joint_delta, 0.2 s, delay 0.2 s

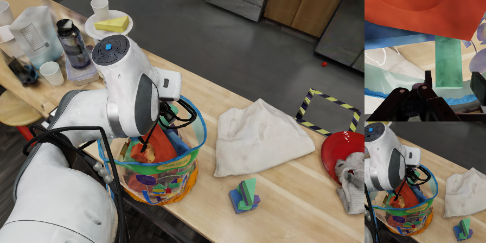R joints -18 -18 41 -124 -1 128 52, 521 210 285, 35 -8 -93, 47 88 10, 51. Camera 147 -10 882, 50 22 -83, 41 -91 0

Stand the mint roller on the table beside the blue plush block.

R492522509486484535512501
